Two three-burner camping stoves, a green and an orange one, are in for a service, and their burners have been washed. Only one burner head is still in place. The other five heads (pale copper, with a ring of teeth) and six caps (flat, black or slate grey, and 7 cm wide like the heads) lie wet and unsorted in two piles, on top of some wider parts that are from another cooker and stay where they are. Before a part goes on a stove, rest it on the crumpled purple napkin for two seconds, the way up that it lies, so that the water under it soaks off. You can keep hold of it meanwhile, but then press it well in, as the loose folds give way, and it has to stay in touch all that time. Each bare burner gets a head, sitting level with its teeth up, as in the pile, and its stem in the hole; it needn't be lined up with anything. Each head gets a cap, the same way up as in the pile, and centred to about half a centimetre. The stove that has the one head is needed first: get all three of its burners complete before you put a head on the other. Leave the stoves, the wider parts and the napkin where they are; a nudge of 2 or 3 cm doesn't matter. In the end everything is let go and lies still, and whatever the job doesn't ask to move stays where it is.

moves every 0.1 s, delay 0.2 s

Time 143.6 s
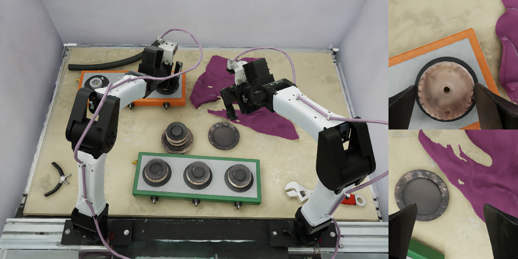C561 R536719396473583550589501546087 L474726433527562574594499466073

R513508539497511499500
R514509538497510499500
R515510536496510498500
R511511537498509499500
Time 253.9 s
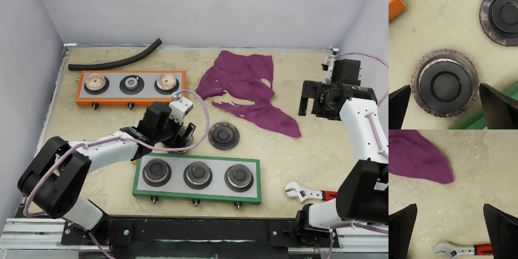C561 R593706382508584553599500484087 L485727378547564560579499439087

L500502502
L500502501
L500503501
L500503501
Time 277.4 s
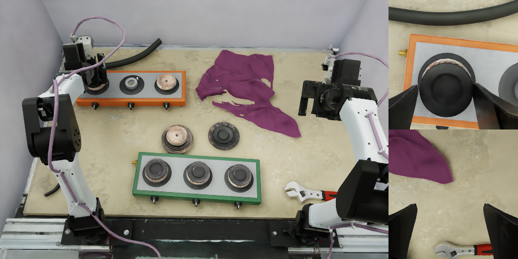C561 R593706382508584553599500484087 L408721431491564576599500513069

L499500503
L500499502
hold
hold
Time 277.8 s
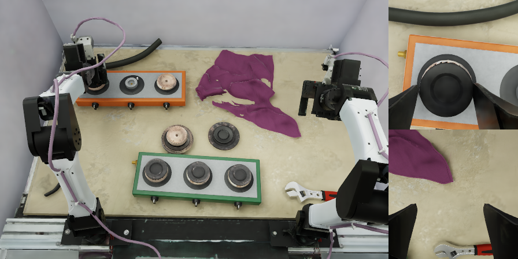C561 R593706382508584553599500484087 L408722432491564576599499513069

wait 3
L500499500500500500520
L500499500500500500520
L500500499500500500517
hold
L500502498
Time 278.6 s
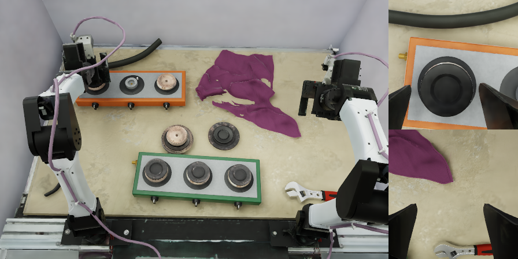C561 R593706382508584553599500484087 L407721432491564577599499513087

L500502498
L500502498
L501494498
L500487498499502500500
L501472498501504500500
L501459498504506501500
L504449495508508501500
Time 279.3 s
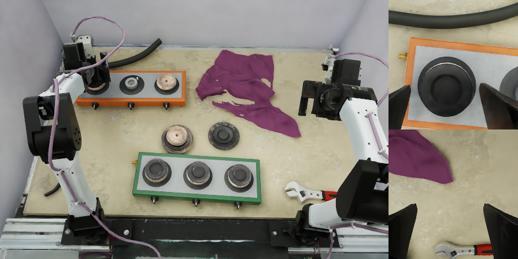C561 R593706382508584553599500484087 L408721433491564577599499512087

L507440492512509501500
L518441487515511501500
L527450480516513501500
L536471474514514500500
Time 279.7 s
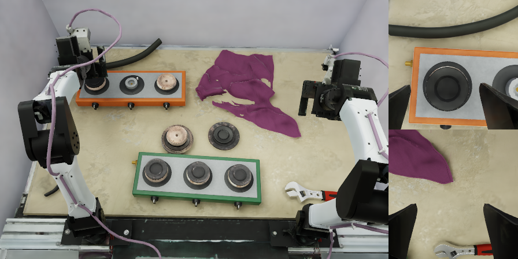C561 R593706382508584553599500484087 L408710433496558581600499506087

L541484474513514500500
L546490476510514500500
L548490477508514500500
L546488477504513501500
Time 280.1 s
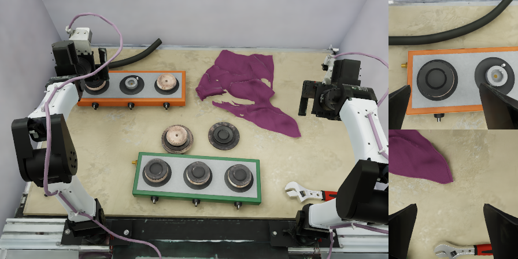C561 R593706382508584553599500484087 L415702425504549587600499496087

L544489476501513501500
L543494474494513502500
L543503470487513503500
L542511466482512504500
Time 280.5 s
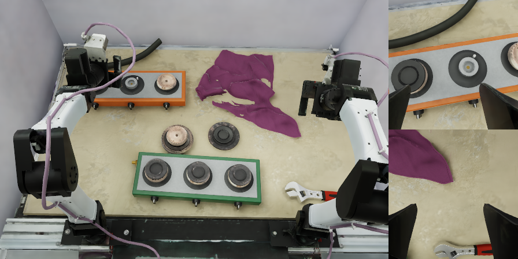C561 R593706382508584553599500484087 L429699419515545588599500483087

L541510466482512505500
L540505466484511505500
L538504466486511506500
L536503465490510505500
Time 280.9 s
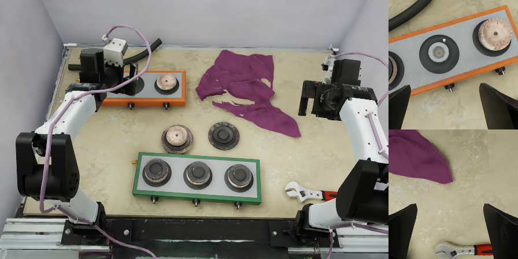C561 R593706382508584553599500484087 L442702412525557578595499470087

L535502466493510504500
L536496471499509502500
L537495475503509500500
L539496476504509499500
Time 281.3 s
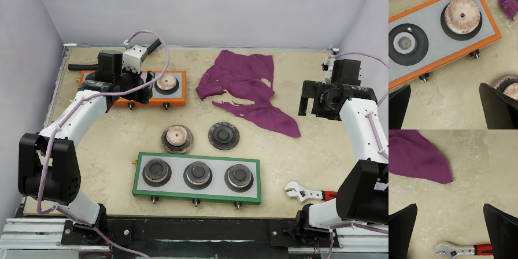C561 R593706382508584553599500484087 L455704405532564570591499459087

L541495480506508498500
L541495479505507498500
L540498477504506498500
L538501473502505498500
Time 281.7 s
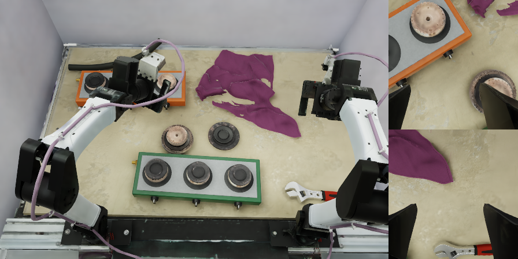C561 R593706382508584553599500484087 L468703398541562567585501448087

L536503472500504498500
L533509473499503498500
L531513474499502498500
L519525480
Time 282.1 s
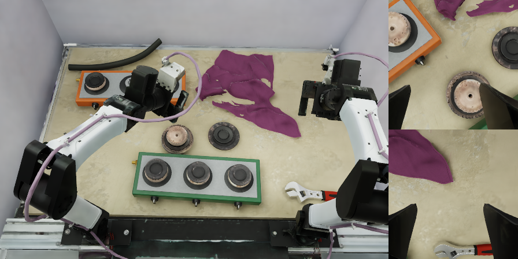C561 R593706382508584553599500484087 L482703391548560564579501439087

L510535486
L501528494500496499500
L497528496499496500500
L497526496498496501500
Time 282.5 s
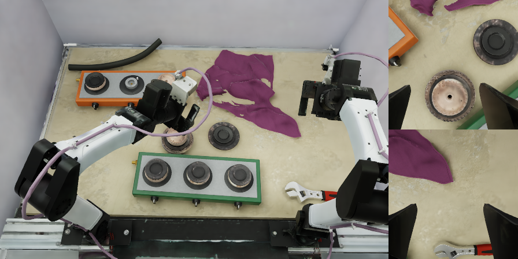C561 R593706382508584553599500484087 L489711384551561561577500436087

L495529493497497501500
L495528492496497502500
L495525491496498502500
L496520491496498502500
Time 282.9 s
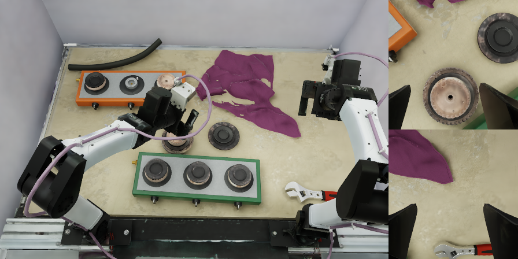C561 R593706382508584553599500484087 L488717384550561562578500437087

L495519491496498502500
L495520490495498502500
L495520489495498503500
L494520489495498503500
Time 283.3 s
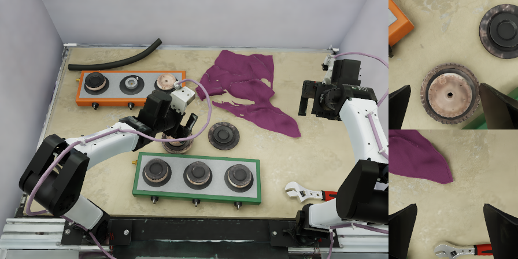C561 R593706382508584553599500484087 L487720383549563561578500437087

L494520489495498503500
L495519489495498503500
L496517490496498502500
L497514492496498502500
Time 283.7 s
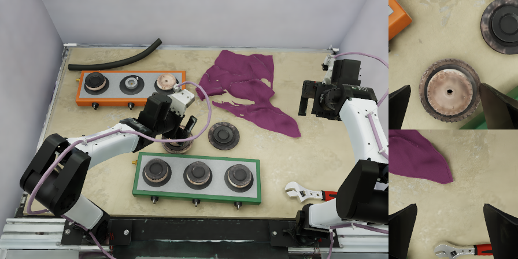C561 R593706382508584553599500484087 L486723382548564560578500437087

L497512492496498501500
L497511493497498501500
L498511493497498501500
L498510493497498501500
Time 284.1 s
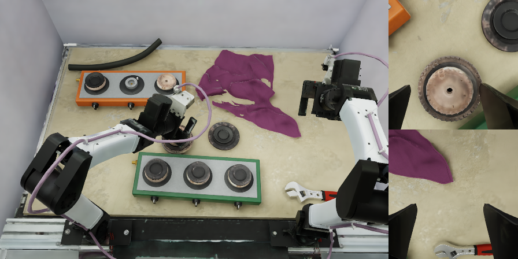C561 R593706382508584553599500484087 L486724381547565559578500437087

L499507495
L499503498
hold
hold
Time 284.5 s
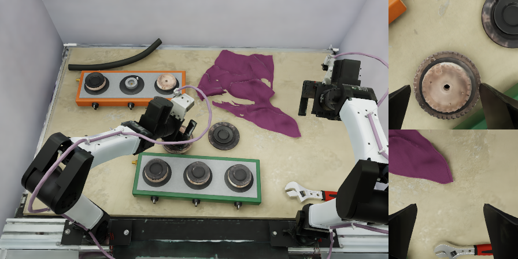C561 R593706382508584553599500484087 L486726379546567558579499439087

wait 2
L500504500
L500507500
L500509500
L500509501
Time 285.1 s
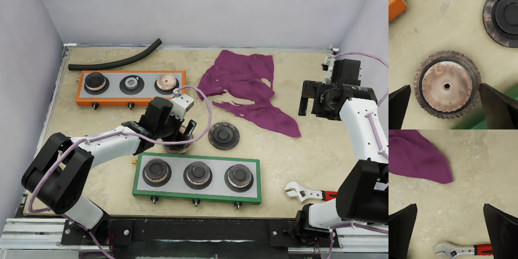C561 R593706382508584553599500484087 L485727379545567558579499439087

L501507502
L502506503
L502504503
L502501503
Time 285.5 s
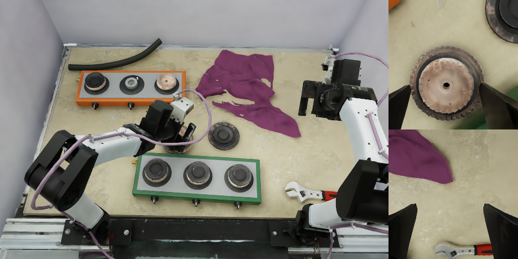C561 R593706382508584553599500484087 L485731378545569557579499439087

L502498503
L502497503
L501497502
L501498502
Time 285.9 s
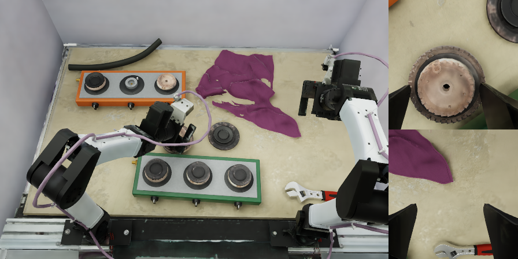C561 R593706382508584553599500484087 L485732379545568558579499439087

hold
hold
hold
hold
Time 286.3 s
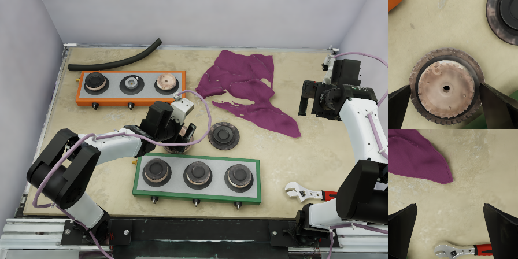C561 R593706382508584553599500484087 L485731379545567558579499439087

L500500500500501501469
L500499500500501500469
L500500500500501501477
L500500500500500500485
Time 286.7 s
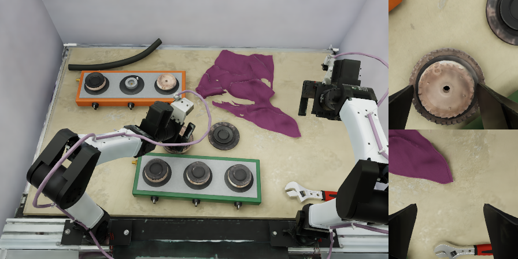C561 R593706382508584553599500484087 L485731379546567558579499439076

L500500500500500501485
L499500501500500500485
L499492500
L500485500
L503472503
L505460507
L513456519
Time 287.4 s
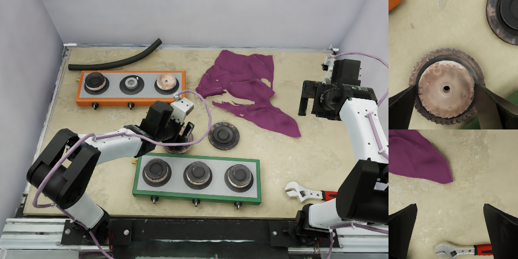C561 R593706382508584553599500484087 L485731379545568558579499439072

L519459529503499499490
L523471533
L523487534
L522496532
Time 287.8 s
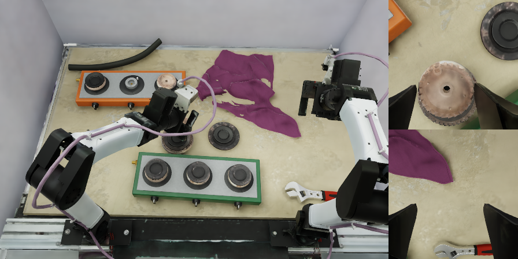C561 R593706382508584553599500484087 L489720385546566559579499439072

L523494532
L525489535
L526486536
L526489536
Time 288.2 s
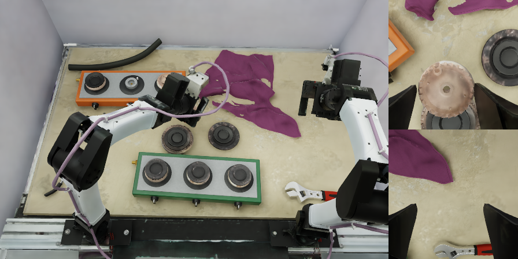C561 R593706382508584553599500484087 L497720396545568558580499439072

L525492535
L524495534500499500490
L524496534
L524497534
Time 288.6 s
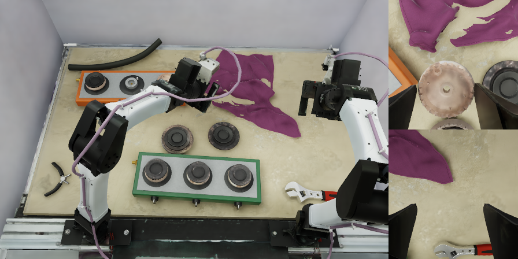C561 R593706382508584553599500484087 L505718408545568558580499439072

L525497534
L524497534
L524498533
L521504529
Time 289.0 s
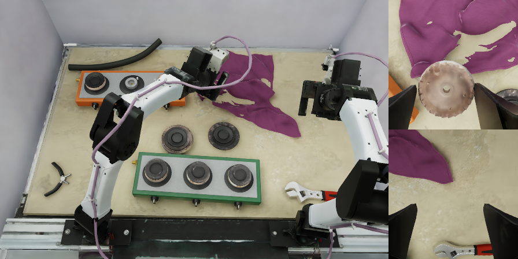C561 R593706382508584553599500484087 L514719420545567559580499439072

L519510525499498501490
L514517518500498500490
L512519515503499498490
L508519508503499497490
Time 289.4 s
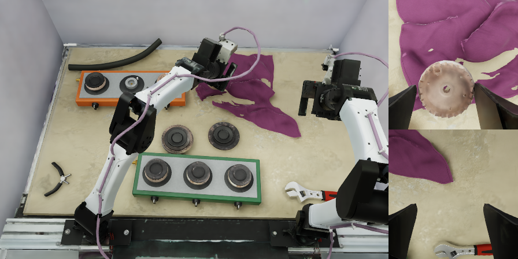C561 R593706382508584553599500484087 L521722431545566559580500440072

L508513507504499496490
L507508506504499497490
L506509504502499498490
L504509502
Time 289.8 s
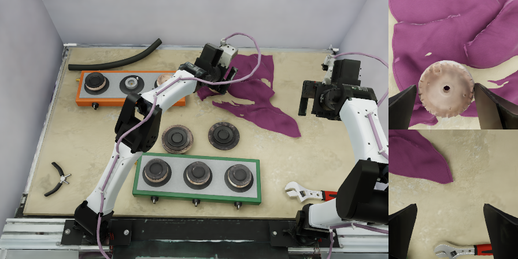C561 R593706382508584553599500484087 L522729433545567560580500440072

L503511500500499499490
L502509499
L503508499500499500490
L502509499
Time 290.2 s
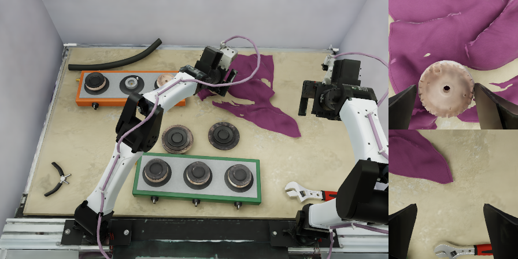C561 R593706382508584553599500484087 L522732433545566560580500440072

L501512497498499501490
L501514497
L501514497
L501514496
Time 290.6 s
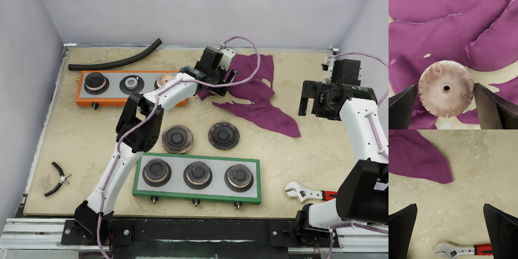C561 R593706382508584553599500484087 L522733433545566560580500440072

L501513496
L501513495497500501490
L501513495497500501490
L501513495497500501490
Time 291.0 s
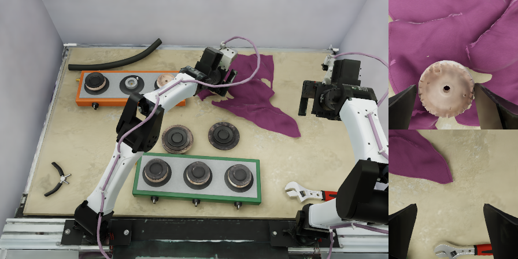C561 R593706382508584553599500484087 L522733433545566561580500440072

L501512495497500501490
L500512495497500501490
L500511495497500501490
L500510495497500501490
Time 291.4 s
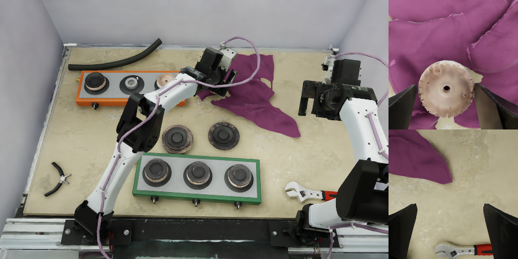C561 R593706382508584553599500484087 L522734434544566561580501441072

L500510495497500501490
L500509495497500501490
L500509495497500501490
L500508495497500501490
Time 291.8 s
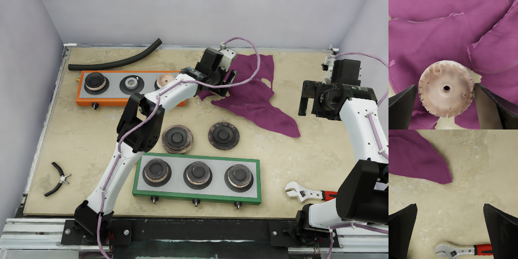C561 R593706382508584553599500484087 L522734434544566561581501441072

L500508495497500501490
L500508495497500501490
L500507495497500501490
L500507495
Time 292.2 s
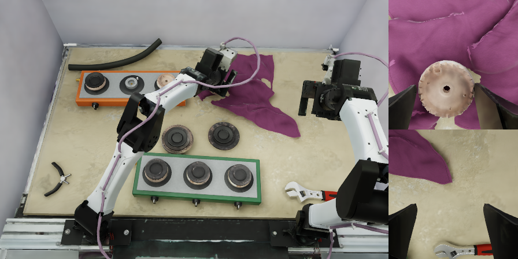C561 R593706382508584553599500484087 L522734434544566561581501441072

L500507495
L500507495497501501490
L500507495497501501490
L500507494497501501490
L500507494497501501490
L499507494497501501490
L499507494497501501490
L499507494497501501490
L500507494497501501490
L499507495497501501490
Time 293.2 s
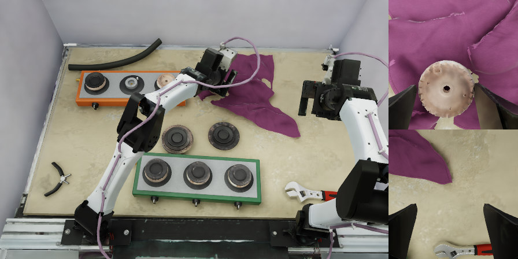C561 R593706382508584553599500484087 L522734434544565562581500442072

L499507495497501501490
L500507495497501501490
L499507495497501501490
L499507495497501501490
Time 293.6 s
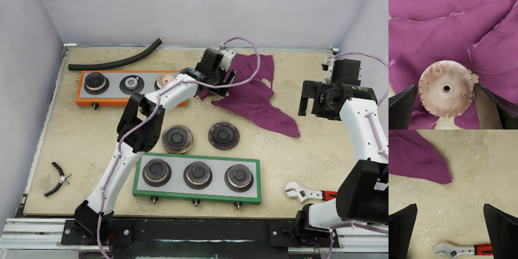C561 R593706382508584553599500484087 L522734434544565562581500442072

L499507495
L500507495497501501490
L500507495497501501490
L499507495497501501490
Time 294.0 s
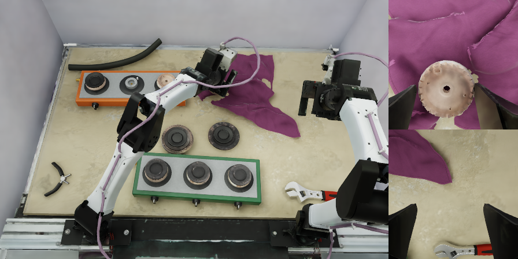C561 R593706382508584553599500484087 L522734434544565562581500442072

L499507495
L499507495497501501490
L499507495497501501490
L499507495
